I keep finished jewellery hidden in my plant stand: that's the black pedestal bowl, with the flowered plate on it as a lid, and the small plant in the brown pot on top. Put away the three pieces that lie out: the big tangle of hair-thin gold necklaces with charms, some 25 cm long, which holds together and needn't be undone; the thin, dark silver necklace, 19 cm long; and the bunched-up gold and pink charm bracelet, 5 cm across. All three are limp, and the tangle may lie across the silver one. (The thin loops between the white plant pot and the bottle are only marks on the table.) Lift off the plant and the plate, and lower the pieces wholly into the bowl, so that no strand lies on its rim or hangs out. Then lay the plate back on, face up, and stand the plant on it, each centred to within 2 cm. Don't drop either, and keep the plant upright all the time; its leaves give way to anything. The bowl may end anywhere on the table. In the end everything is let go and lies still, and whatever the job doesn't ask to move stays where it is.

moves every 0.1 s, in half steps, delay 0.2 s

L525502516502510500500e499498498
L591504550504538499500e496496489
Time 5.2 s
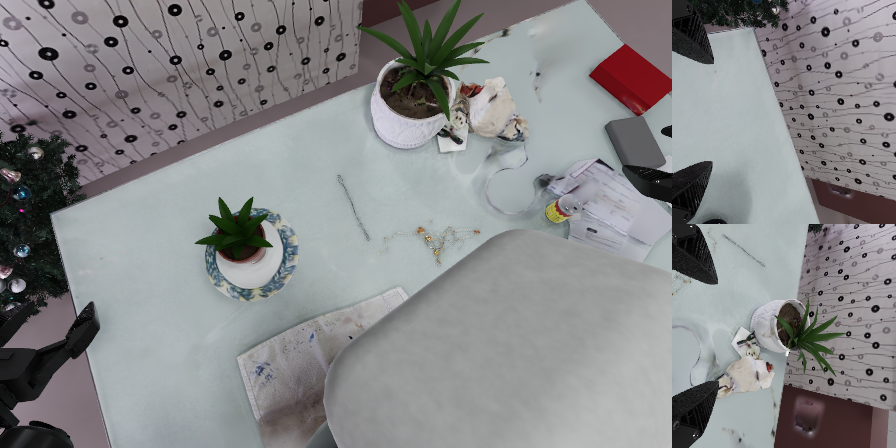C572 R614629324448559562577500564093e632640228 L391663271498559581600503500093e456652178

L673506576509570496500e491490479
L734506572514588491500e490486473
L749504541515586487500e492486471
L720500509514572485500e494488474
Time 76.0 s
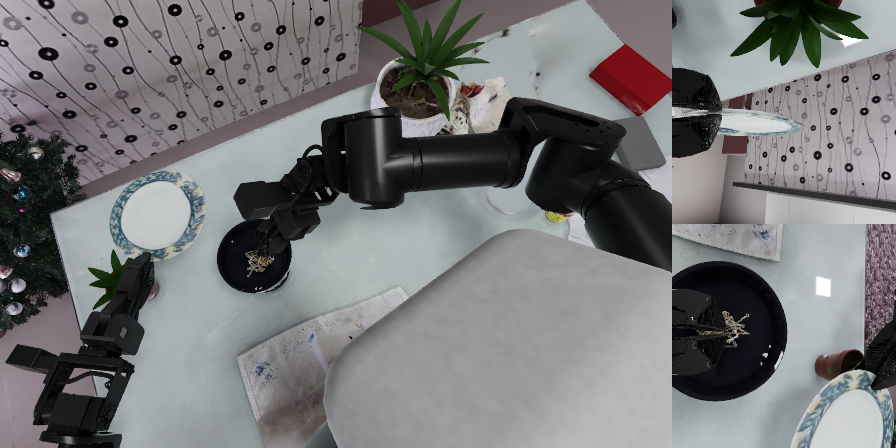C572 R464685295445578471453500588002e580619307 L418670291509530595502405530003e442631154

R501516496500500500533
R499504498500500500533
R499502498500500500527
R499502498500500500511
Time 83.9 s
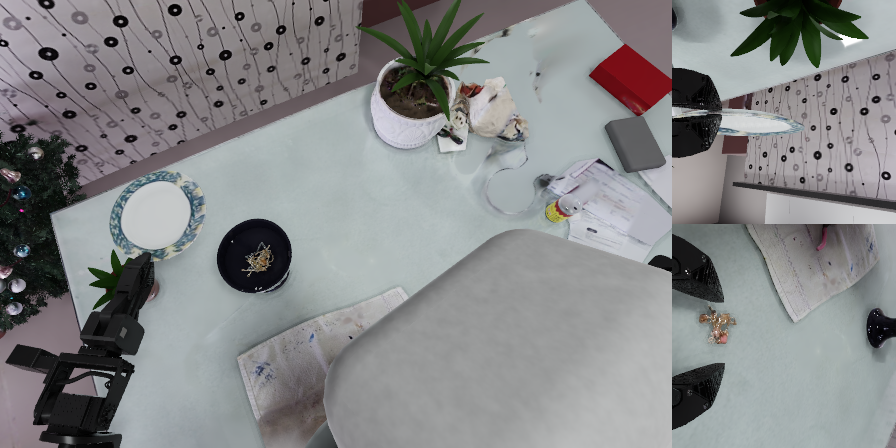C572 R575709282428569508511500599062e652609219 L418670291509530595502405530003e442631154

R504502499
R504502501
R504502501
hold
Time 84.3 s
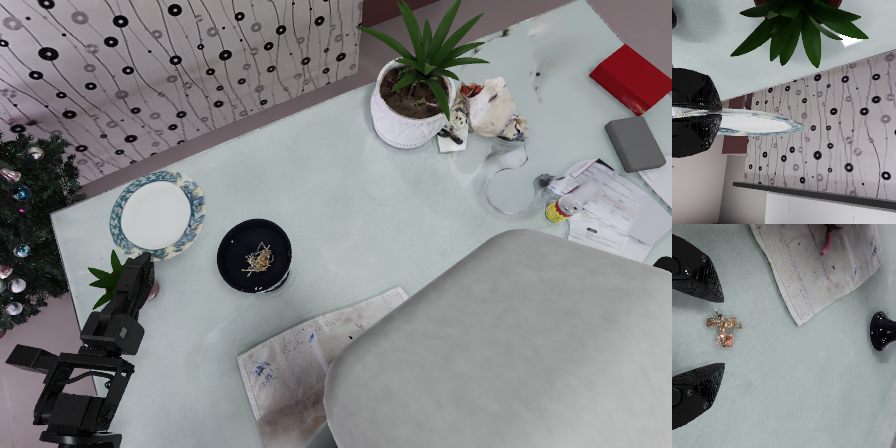C572 R576709282428569508511500599062e653608219 L418670291509530595502405530003e442631154

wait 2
R494510499
R484518498
R482516496
R484516498
R484520498
R482524498
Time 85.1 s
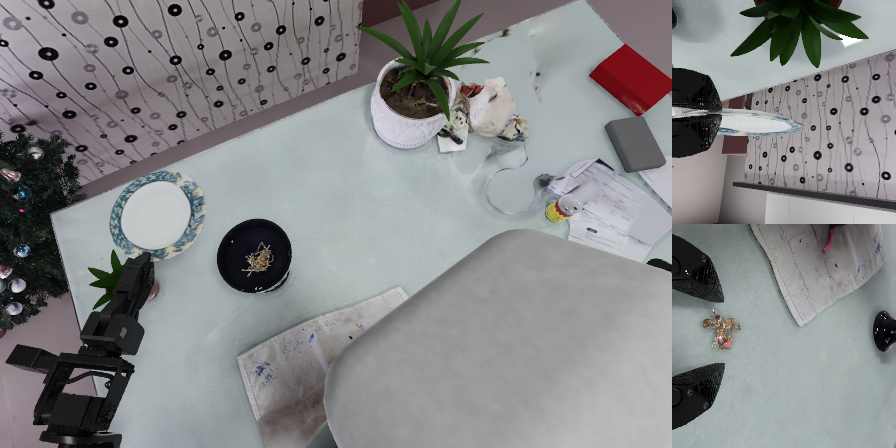C572 R573712281429570509511500599062e652610219 L418670291509530595502405530003e442631154

R486516499
R492514498
R496514499
R498514500
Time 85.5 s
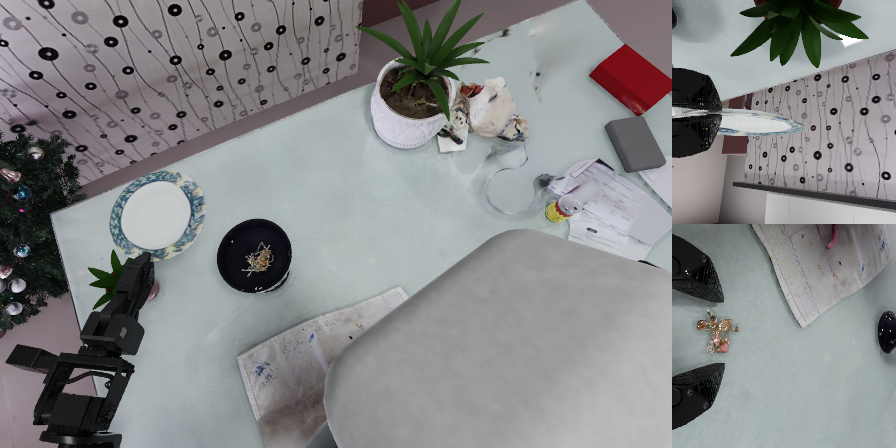C572 R571716281429570508511500599062e651613221 L418670291509530595502405530003e442631154

R498510501
R498504501500500502460
R496500499500500502460
R496500499500500500460
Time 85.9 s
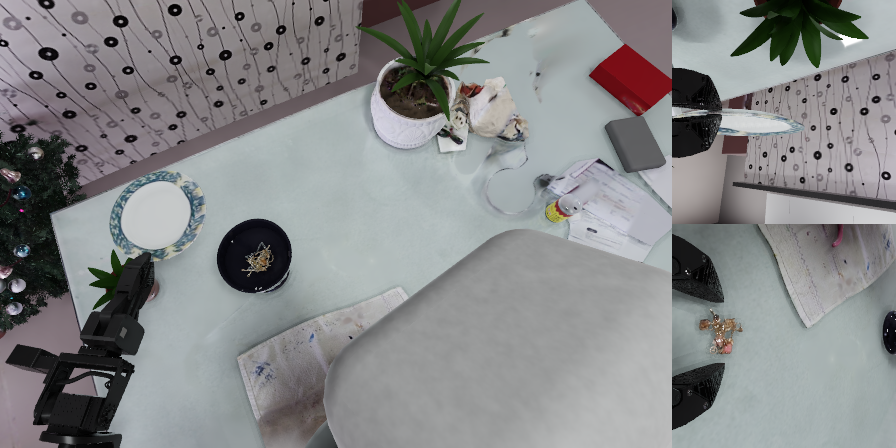C572 R571718281429570508511500599055e651614221 L418670291509530595502405530003e442631154

R499502498500500500460
R500504498500500500473
R502504499500500500477
R502504499499500498477
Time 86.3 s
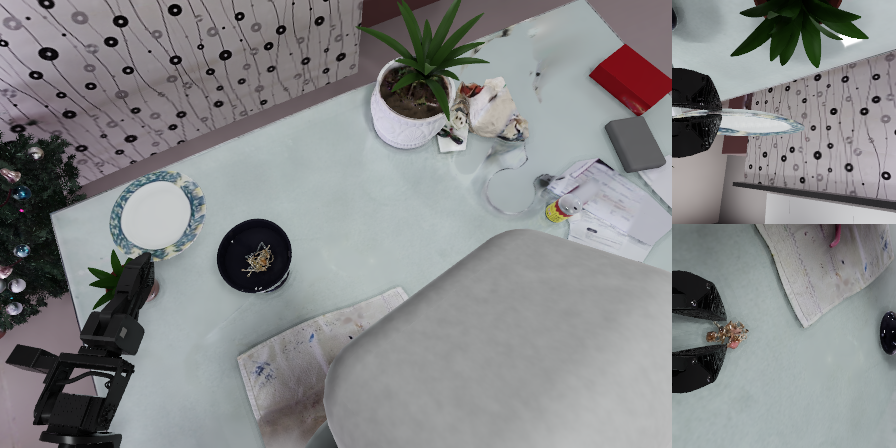C572 R570717281428569508511499599024e651614221 L418670291509530595502405530003e442631154

R502504499499500498477
R502492499
R502480499
R500474500
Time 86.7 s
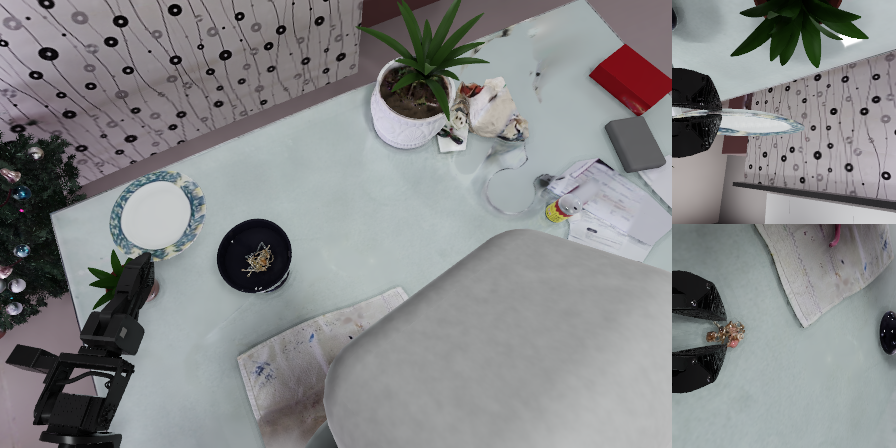C572 R571717281429570508511500599024e651614221 L418670291509530595502405530003e442631154

R491470502
R487470501
R481468502
R484470500
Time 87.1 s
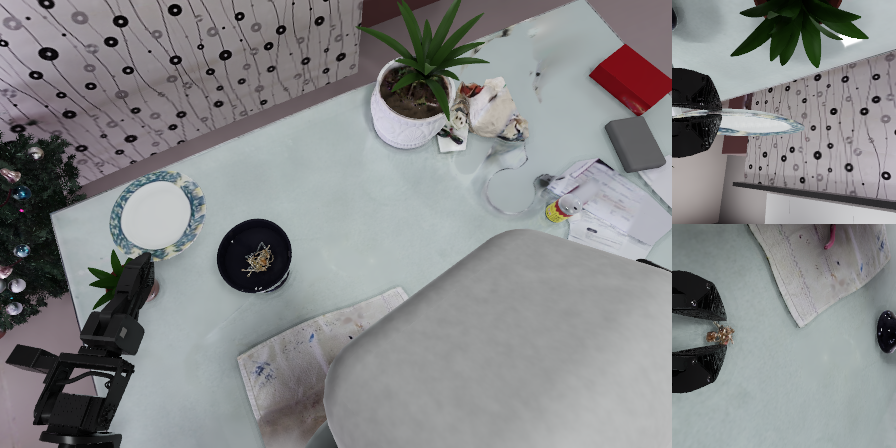C572 R570712281429570508511500599024e652611220 L418670291509530595502405530003e442631154

R484468500
R484470500
R481470502
R481470502
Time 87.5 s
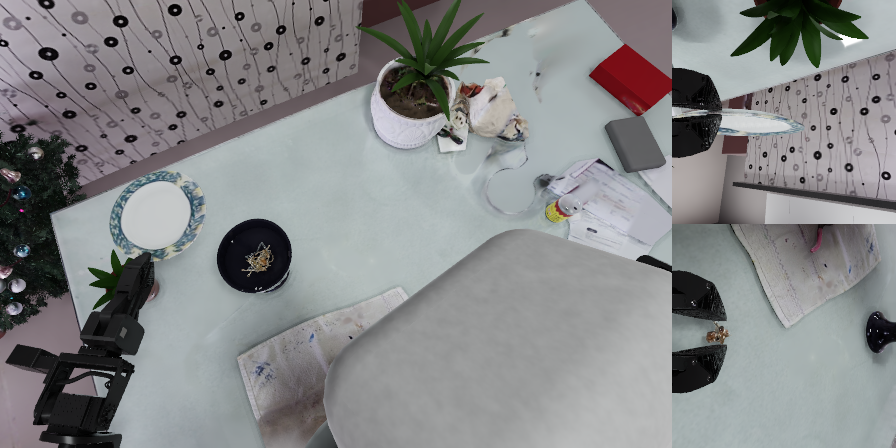C572 R568707281429570508511500599024e652609219 L418670291509530595502405530003e442631154

R483472502
R490484500
R496492499
R498496500
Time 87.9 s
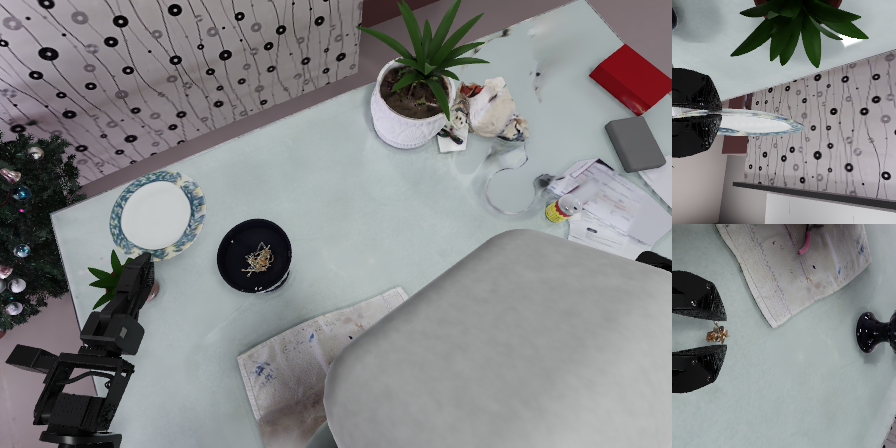C572 R565703282429570508511500599024e653607219 L418670291509530595502405530003e442631154

R496496499
R496496499
R496496499
R496496499
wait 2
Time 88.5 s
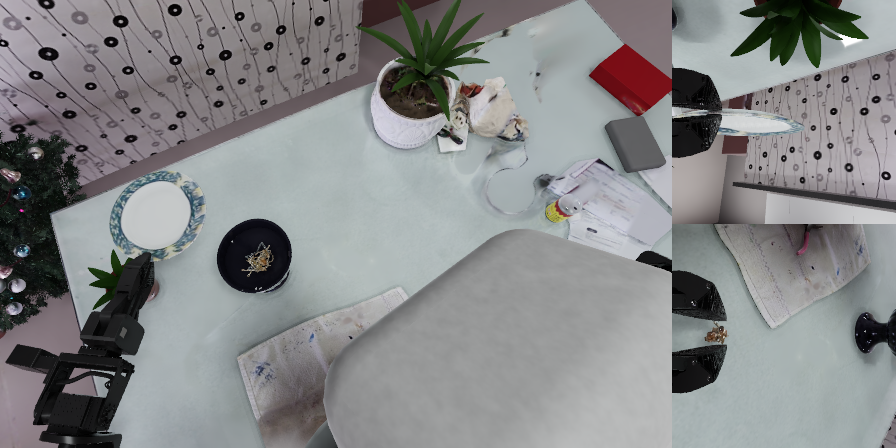C572 R565703282429570508511500599024e653607219 L418670291509530595502405530003e442631154

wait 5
R497500503e498504500
R491500510500502502490e496510501
R481500520501506504490e493522502
R471502528498510508490e489532504
R458502537498512510490e484544508
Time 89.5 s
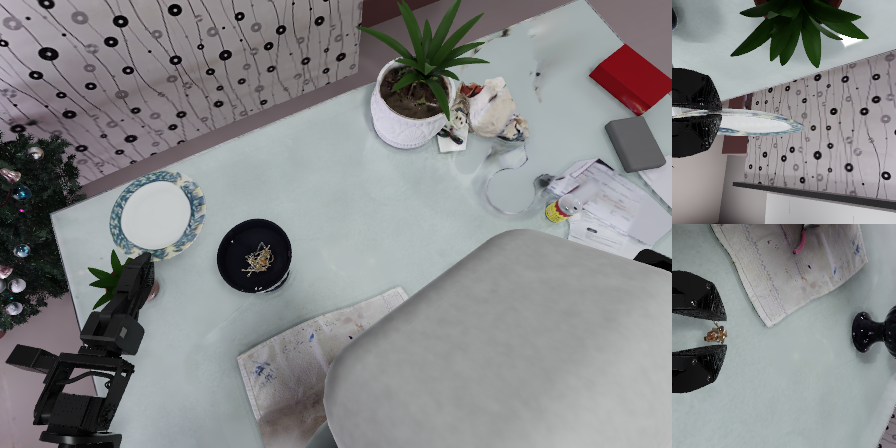C572 R563702283428569509512500599024e652610220 L418670291509530595502405530003e442631154

R446500547498514510490e478554513
R432494552497514514490e473562518
R419488555498512516490e467568527
R410484557496510516490e463572536
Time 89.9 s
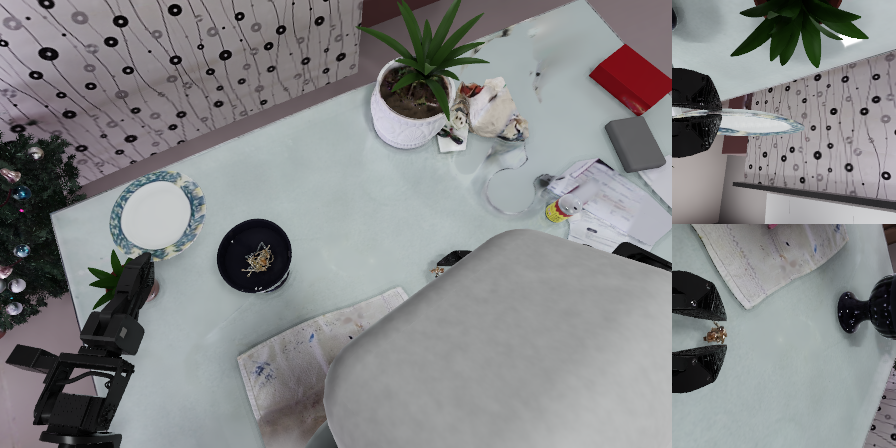C572 R553702292424563514521504598024e648619222 L418670291509530595502405530003e442631154

R396476555496508518490e456574545
R382466556495504519490e450574556
R373460548493500519490e443572567
R366450544496496518490e439566576
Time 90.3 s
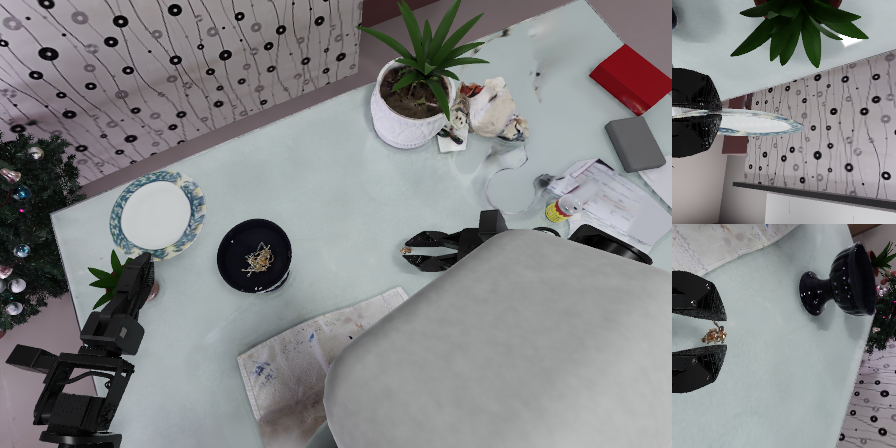C572 R533698302418555516526511596024e640633231 L418670291509530595502405530003e442631154

R361440533496492518490e435558583
R359432522496486516490e431548592
R363428513500482510490e427538598
R368424501502480507490e424526601
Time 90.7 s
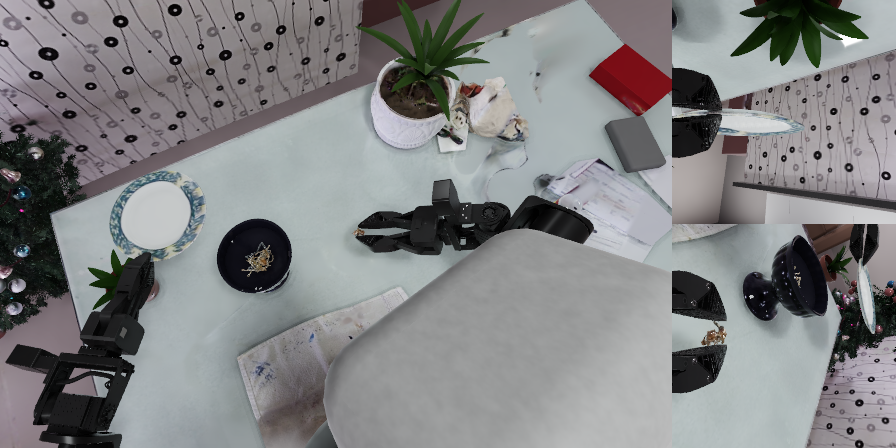C572 R507688308412546509519518596024e627644246 L418670291509530595502405530003e442631154

R375424489503478505490e424512603
R386428479506476501490e424500603
R399434474509474496490e426488602
R415440469510474492490e427478598
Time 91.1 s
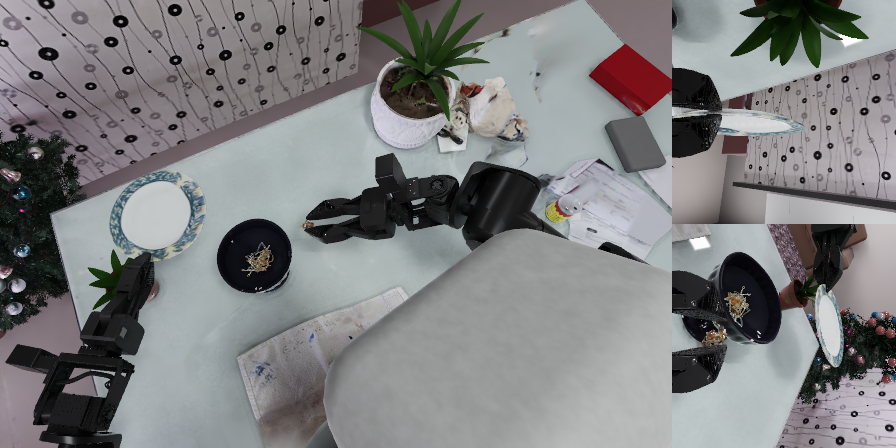C572 R482674306410544496504518598024e613647266 L418670291509530595502405530003e442631154

R429448471513474491490e433468591
R443458470515476489490e439462582
R457468471516480485490e444458573
R467476476516482485490e448456564
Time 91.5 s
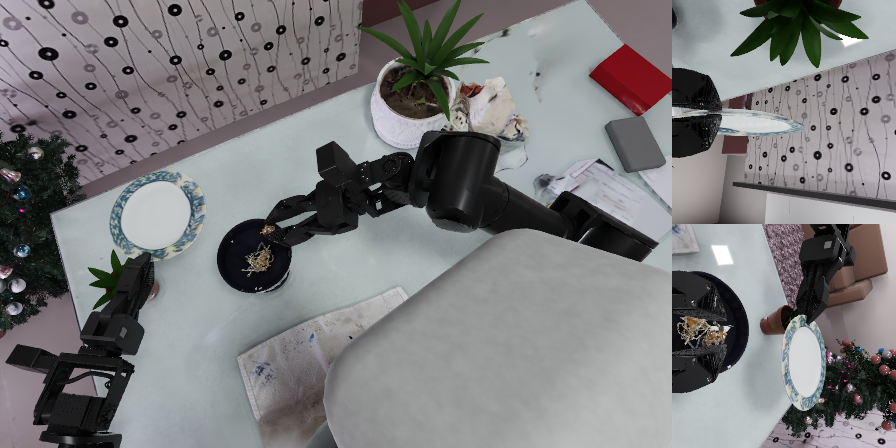C572 R468664299415550484488511599024e600642283 L418670291509530595502405530003e442631154

R475480484515484487490e456458555
R484490488515488487490e465460545
R490492491513490489490e471466534
R495496495508492492490e478476524
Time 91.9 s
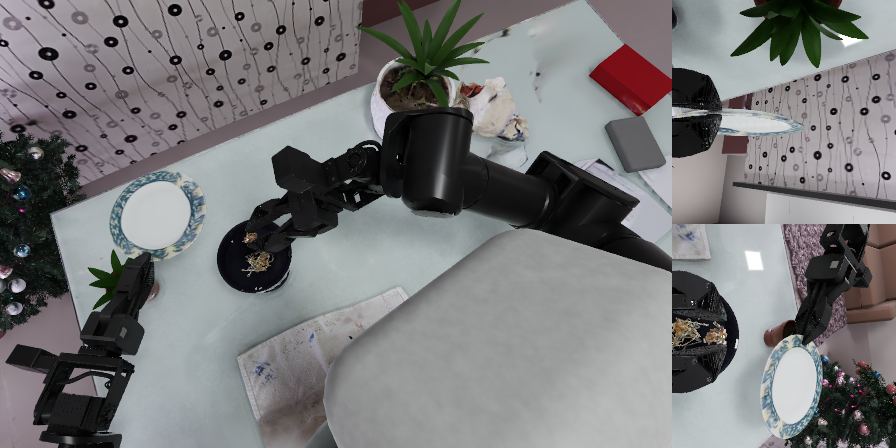C572 R463661295423560481478503597024e592635294 L418670291509530595502405530003e442631154

R496498499505496495490e489486514
Re494494507
hold
hold
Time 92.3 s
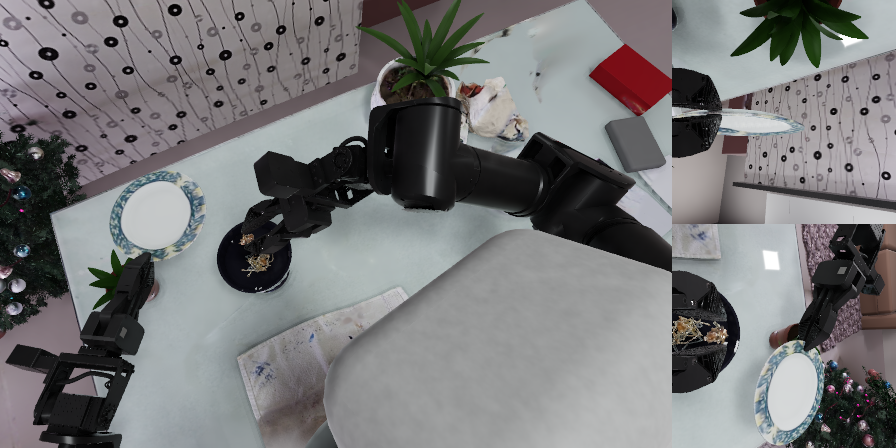C572 R463660294426564480474500597024e588631298 L418670291509530595502405530003e442631154

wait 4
R498512501
R495524503
R498526501
R500528502
